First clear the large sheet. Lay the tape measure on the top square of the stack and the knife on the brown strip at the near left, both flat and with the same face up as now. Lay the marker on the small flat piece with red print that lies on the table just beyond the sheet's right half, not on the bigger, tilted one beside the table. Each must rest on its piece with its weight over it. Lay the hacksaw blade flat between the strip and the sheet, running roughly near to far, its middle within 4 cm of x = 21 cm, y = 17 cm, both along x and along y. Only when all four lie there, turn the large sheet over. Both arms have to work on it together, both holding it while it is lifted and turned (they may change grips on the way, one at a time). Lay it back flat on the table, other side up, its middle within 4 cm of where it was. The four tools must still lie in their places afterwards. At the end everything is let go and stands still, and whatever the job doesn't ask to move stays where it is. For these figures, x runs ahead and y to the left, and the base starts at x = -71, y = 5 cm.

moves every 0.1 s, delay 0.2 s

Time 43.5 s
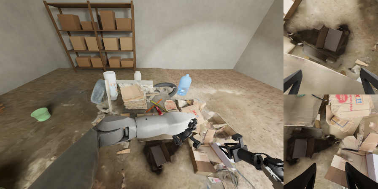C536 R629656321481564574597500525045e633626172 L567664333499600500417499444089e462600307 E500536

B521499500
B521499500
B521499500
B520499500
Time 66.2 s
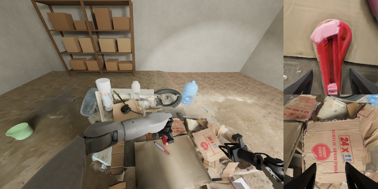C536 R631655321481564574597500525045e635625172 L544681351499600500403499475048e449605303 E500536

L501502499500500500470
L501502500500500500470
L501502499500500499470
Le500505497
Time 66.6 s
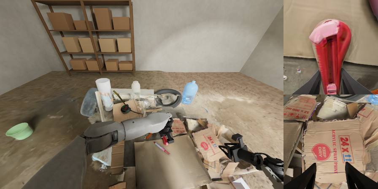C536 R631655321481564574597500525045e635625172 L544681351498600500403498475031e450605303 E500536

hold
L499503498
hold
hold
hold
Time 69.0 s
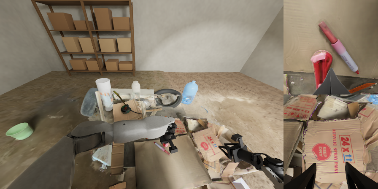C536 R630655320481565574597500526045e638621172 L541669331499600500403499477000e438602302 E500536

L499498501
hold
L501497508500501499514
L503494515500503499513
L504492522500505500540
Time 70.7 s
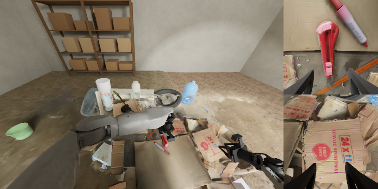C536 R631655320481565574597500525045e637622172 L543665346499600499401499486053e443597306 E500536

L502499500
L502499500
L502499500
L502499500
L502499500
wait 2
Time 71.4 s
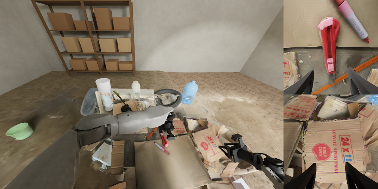C536 R631655320481565574597500525045e637622172 L543664347500600500401500487053e443596307 E500536

hold
hold
L501506500
L501513500
L501524499500499501500
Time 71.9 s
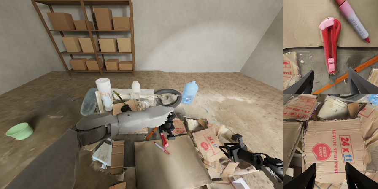C536 R631655320481565574597500525045e637622172 L544664347500600500401500487053e444596307 E500536

L501528499
L501530496499498501500
L500518495e504516492
L500513497e503515492
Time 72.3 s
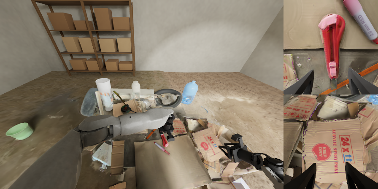C536 R631655320481565574597500525045e637622172 L544670349500600501401500486053e446598306 E500536

L500514498
L499515498
L500513498
L500511499
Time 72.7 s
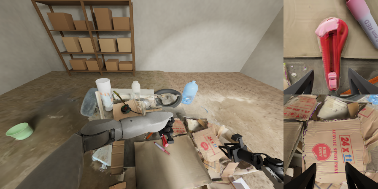C536 R631655320481565574597500525045e637622172 L544676348499600501401499485053e447602304 E500536

L500510498
L499509498e502511493
L499509498e502512493
L499510496
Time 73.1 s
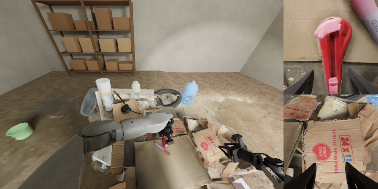C536 R631655320481565574597500525045e637622172 L544679348499600501401499486053e448604303 E500536

L500506497
L500504499
L500503499499500500460
L499503499499500500460
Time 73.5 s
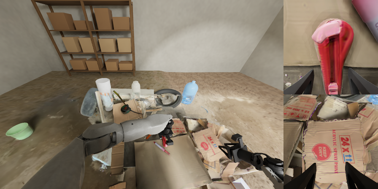C536 R631655320481565574597500525045e637622172 L544681348499600501401499485053e448607302 E500536

L499503498500500500460
L500502498500500500470
L500502498500500500470
L500502498500500500470
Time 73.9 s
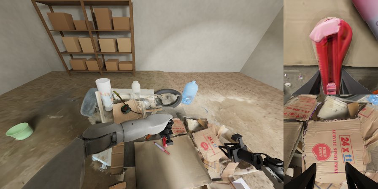C536 R631655320481565574597500525045e637622172 L544681348499600501401499486031e448607302 E500536

L499502499
L499502499
L500502499
L501501499
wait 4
L500496497
L501492495
L502481492
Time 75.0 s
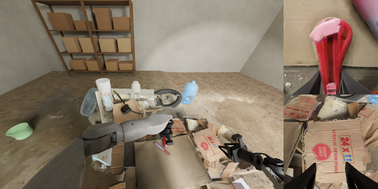C536 R631655320481565574597500525045e637622172 L544681348499600501401499486031e448607302 E500536

L500470493
L497466487
Re506494499 L496463485
Re507493499 L496473492
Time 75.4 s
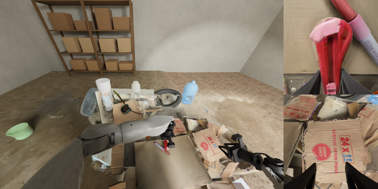C536 R631655320481565574597500525045e638622172 L545677342499600499401499486031e446607302 E500536

L492485485
L488491477e481491501
L485492468e477491499
L489494481
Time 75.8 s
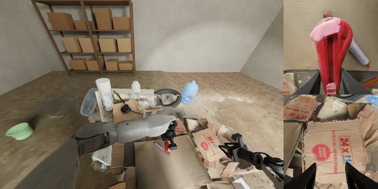C536 R631654321481565574597500525045e639621172 L544669334500600500401500486031e441605302 E500536

L488493483
Re505494499 L484493479501498500490
Re506493499 L480494470
L484497482
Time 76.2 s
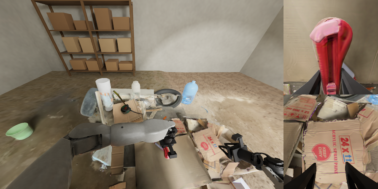C536 R631655321481564574597500525045e639620172 L540669324500600500401500486031e434604301 E500536

R494501500 L478499487
R489501500500498500500 L471498488
R485501500 L465497484
R490500501 L474498493
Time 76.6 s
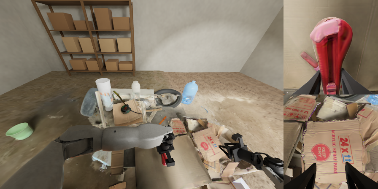C536 R630655321481565574597500525045e640619172 L533668315500600500401500486030e427604298 E500536

R483500501500496500500e506495503 L472498499
R475501500500494499500e509493505 L468497501
R467502500500493499500 L460497501
R478499501500496500500 L469498505
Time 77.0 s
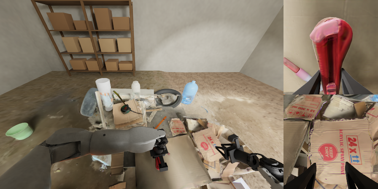C536 R624656320478565572596501529045e640619172 L523668310500600499401500485030e416603294 E500536

R478500501500496500500 L470498505
R471500502500494499500 L468497504
R464500502500492499500e511495513 L460497503e468494478
R475499501500495499500e511493510 L468498506e476498482
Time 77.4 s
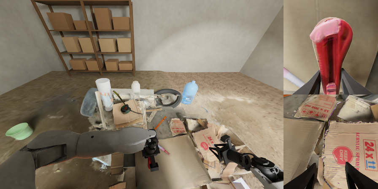C536 R614658320473566570593501536045e642618174 L511668311501600500401501485030e406600288 E500536

R478498502500495499500 L469500504
R472499502500494499500 L468498503
R463501501499492499500 L461496505
R476498502500495499500 L468496507501498501490
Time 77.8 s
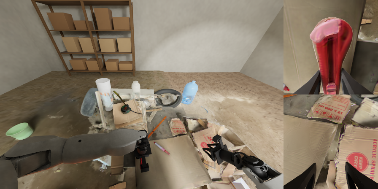C536 R602659319468567567590500543045e645617177 L499670310500600499401500485030e396599282 E500536

R479498503500495499500 L469496506
R473500502500494499500e509496517 L468496505e479493479
R464501501500493499500e509497521 L461496505e475492474
R476498501500495499500 L468499504
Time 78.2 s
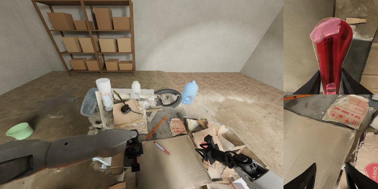C536 R591660319462567564586500551045e646618182 L488670311501600499401501485030e387595275 E500536

R479496504501496499500 L469499503
R473499503500494499500 L468498503
R463502500499492500500e503503524 L461497504
R477498502500495500500e506498518 L468497505
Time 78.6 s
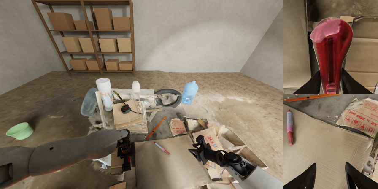C536 R580661319458568560582500557045e648618188 L476670311501600499401501484030e379592267 E500536

R480496505501496499500 L474503505
R474498505501495498500 L477509504
R463501501499492499500 L473512503
R477498502500495500500e501502519 L477508503
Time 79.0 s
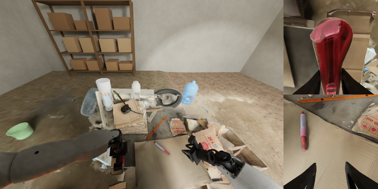C536 R568662319454569556577500564045e648619195 L466671312501600500401501484030e373588260 E500536

R483496505501497500500e503500518 L487507503
R484498504500497499500 L495507504
R480499503500496500500 L499507504
R483499503500497500500 L498506503
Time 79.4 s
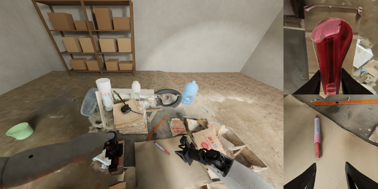C536 R558663318450570551572500570045e647622202 L458675312500600500401500483030e371588257 E500536

R487501502500497499500e502499514 L498505504
R492500501e505495513 L499502503
R495498503 L499501503
R498498504501500499500 L499500504e502505499
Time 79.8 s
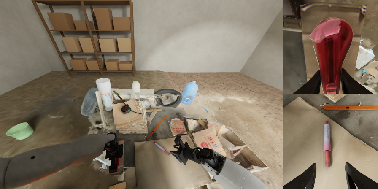C536 R549663318447570548568501574045e646624206 L458679312500600500401500483030e372589256 E500536

R494499502500499500500 L499501504e502505499
R493501500e505494511 L500502502
R494502501500499500500e506493512 L499501503
R496500502 L499500504
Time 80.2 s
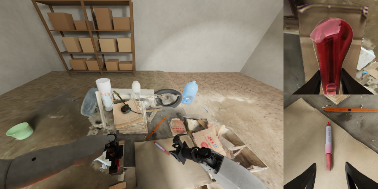C536 R547663318447570548567500574045e646623209 L458680312501600499401501484030e372590256 E500536

R503498505 L499499504
R502499503 L500499505
R502500501 L500499505
R502500501 L499499503
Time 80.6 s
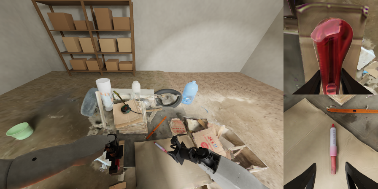C536 R545663318446570546566501575045e647623212 L458680312500600500401500484030e372590256 E500536

L500498502
L500498501
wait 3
R497502503499499499500 L500500500499500500520
R493505507498499498500 L499500500499500500520
R485510517497500496500 L500500500500500500518
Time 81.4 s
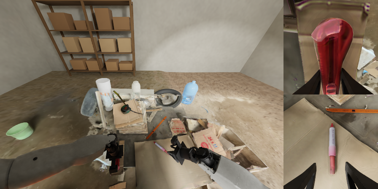C536 R546663318446570547566500575045e647623213 L458681312500600500401500484030e372591256 E500536

R477513523496500496500
R480507517497500498500e487509530
R482507519498500498495e490505531 L500495500
R486513521497500495495 L500490500
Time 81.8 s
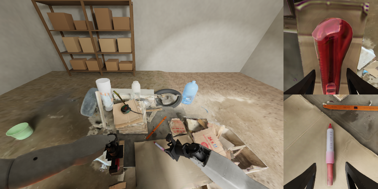C536 R540669324450575543566501575045e641628220 L458681312500600500401500484048e372590256 E500536

R489513522498501495500 L499490500
R488511513 L499480502
R493515502e502495510 L498472503
R500517497e508490508 L499474504
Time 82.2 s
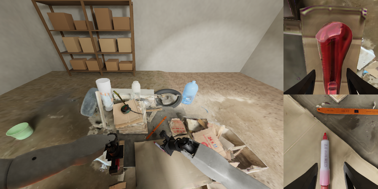C536 R536673331454579541566499575040e636631230 L458678311500600499401500485048e372590256 E500536

R504510499 L499478504
R504498508 L499482500
R500499504 L499483500
R499502500e507491508 L499485502
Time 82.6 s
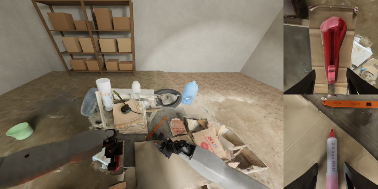C536 R534679329454580539566501575040e637629233 L458670312500600499401500484048e370587256 E500536

R499503498e509489510 L499488503
R501500500 L499491501
R504497506 L499491501
R501500502 L499490501
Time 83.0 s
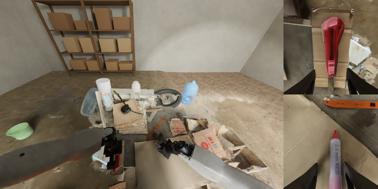C536 R533680329453579539565501576040e639627235 L458665312500600499401500484048e370585256 E500536

Re506492507 L499490502
Re507490509 L499491501
R501499501500499500460 L499494501
R502498503500500500460 L499497501
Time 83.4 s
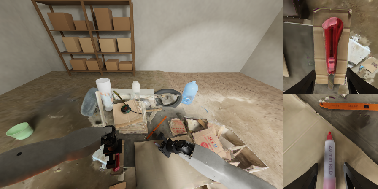C536 R534680330454579540566500575040e640626236 L458662312500600499401500484048e369584255 E500536

R500501499500500500474 L499498501
R499502497499500500486
R499502497499500500486 L499498501
R499501499500500500486 L499498501
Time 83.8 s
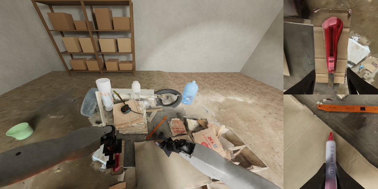C536 R534679331454579541566500575015e641625238 L458662312500600499401500484048e369583255 E500536

hold
hold
hold
hold
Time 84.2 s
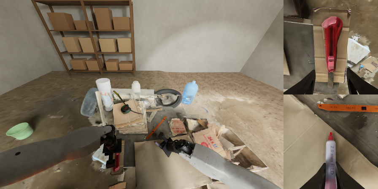C536 R534679331454579541566500575015e641624238 L458661312500600499401500484048e369583255 E500536

R500495499
R500490499
R503478502
R504466505e512483511
R514467517501499500490e517474518
R524471530503497500490
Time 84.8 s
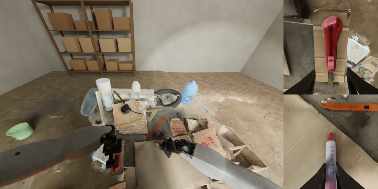C536 R534676329453580539566502575015e642623238 L458661312500600499401500484048e369583255 E500536

R529479533503498499490
R530488532502498499490
R527494530501497500490e511477515
R530496533502498499490e510477515
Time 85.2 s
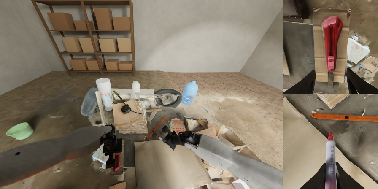C536 R542667337452579537563502578015e648614244 L458661312500600499401500484048e369583255 E500536

R522493526503499499490
R523491528503499499490
R523495528502498500490
R528496532502497500490
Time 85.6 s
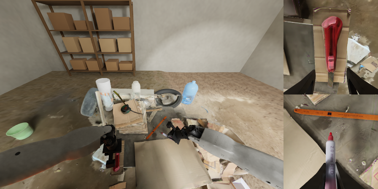C536 R551668345451580535560502580015e651607248 L458661312500600499401500484048e369583255 E500536

R520495525
R520494524501499499490
R522495526501498500490
R528496532502497500490
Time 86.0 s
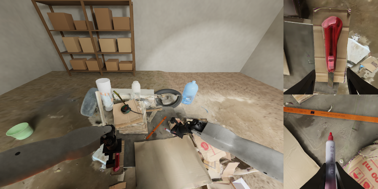C536 R559668354449580534557502582015e652604251 L458661312500600499401500484048e369583255 E500536

R520495525
R518494524502498500490
R519496525501497500490
R527498532501497500490
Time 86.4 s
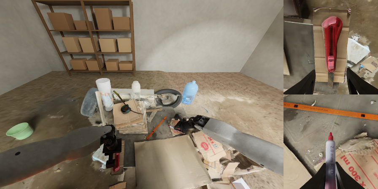C536 R569668362449580532554501584015e652601254 L458661312500600499401500484048e369583255 E500536

R520495525
R513502519
R508509515502498500490
R509514514
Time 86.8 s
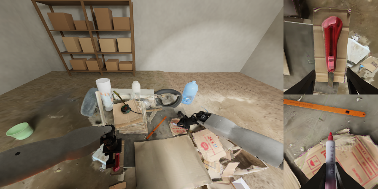C536 R577669370448580530552502585015e651600258 L458661312500600499401500484048e369583255 E500536

R506508510
R502505508
R499506506
R498507505
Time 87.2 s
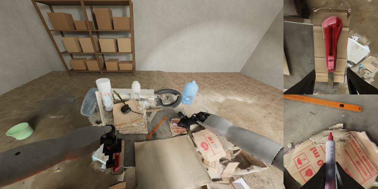C536 R580674373447580530551501586015e648601260 L458661312500600499401500484048e369583255 E500536

R498506503
R499506502
R500504502
R499504502
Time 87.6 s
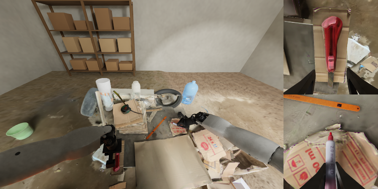C536 R580676375447579531551501586015e647602261 L458661312500600499401500484048e369583255 E500536

R499505502
R498506501
R498504500
R498501500
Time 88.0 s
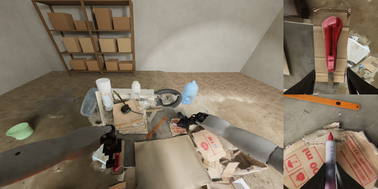C536 R581678376447579531551500586015e647603262 L458661312500600499401500484048e369583255 E500536

R499499501
R499499501
hold
R499500500500499500527 L498500499499497498500
R499500500500499500526 L497500499497494497500
R499492501500500500523 L493500499495490494500
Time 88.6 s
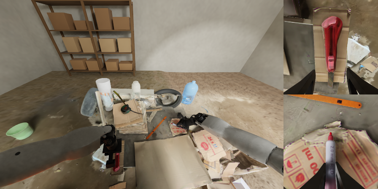C536 R581679375447579531550500586016e646603262 L458661312500600499401500484048e369583255 E500536

R500484501500500500505 L491500499494487491500
R498472501 L488500499494486491500
R495463502 L487502498494487492500
R496462505 L491503497495490494500
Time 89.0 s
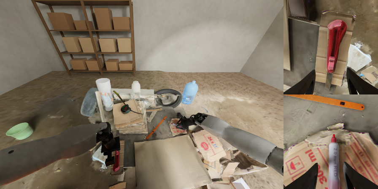C536 R579677374447579529549501587040e646603262 L457659312511599494405509471048e367581252 E500536

R494474505502493496500 L490502497495488493500
R491488502501485492500 L490501497494485491500
R487494503501482490500 L487502497492484490500
R482491508503483492500 L485503497492484490500
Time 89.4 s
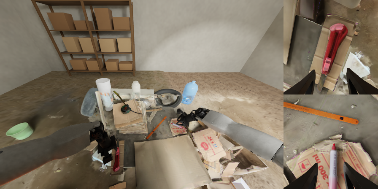C536 R577667374448581527544499590040e648599263 L454659312524596489412517455048e364578247 E500536

R479492509503482492500 L487502498493484490500
R480495508503482491500 L486502497493484490500
R480498508503483490500 L486501497492484490500
R478497507502483491500e481498522 L486502497492484490500
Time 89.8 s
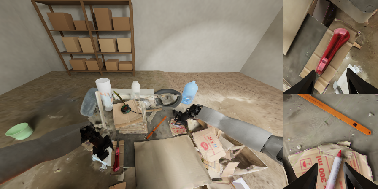C536 R572667375454588515519493598040e644596271 L450658311541590486427523435048e361575240 E500536

R478497507502482491500e479498522 L487502498493484490500
R477499506502482492500 L487502497493485490500
R478498506502482491500 L487502496492485490500
R479498506502482491500 L487502496492485490500
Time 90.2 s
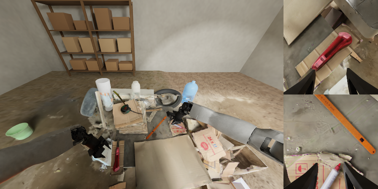C536 R564669376464593507494490599040e637595280 L447657311557581489447526419048e359572234 E500536

R479497507503482491500 L487502496492485490500
R478497507503483491500 L487503495492485490500
R479498506502483490500 L487504495492484490505
R478498505502482491500 L487503496492484490505
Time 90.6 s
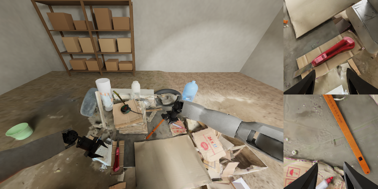C536 R557670377475597502468490594040e629593288 L443656311571570495470524408048e357569229 E500536

R478497506502482491500 L487503495492485490500
R480497506502483491500 L488503496492486491500
R487497506501489494500 L491504496495491495500
R488497505501491496496 L492504496496492495500
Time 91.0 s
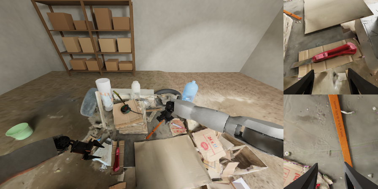C536 R549671378488599499445494583040e620591295 L439655311581559504493517402052e356567224 E500536

R491499504501492495500 L493502497496492494500
R494499503501492495500 L493504496495491494500
R494498503501494496500e491504503 L493505496496494497500
R494497503501494497500e491505502 L494503497496493495500
